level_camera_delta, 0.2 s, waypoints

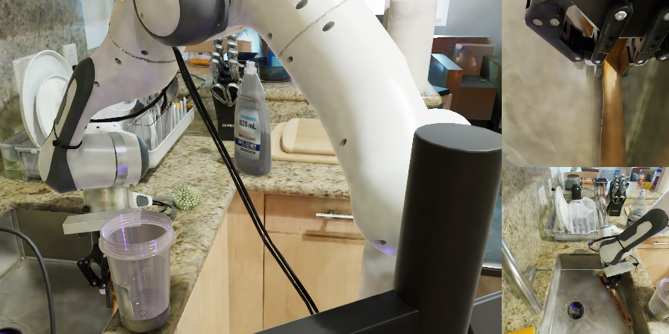R -259 599 758, 11 91 -39, 99 -7 11, 28. Camera 644, 0 39 92, 100 0 0

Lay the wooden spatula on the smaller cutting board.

R505494499501500499472
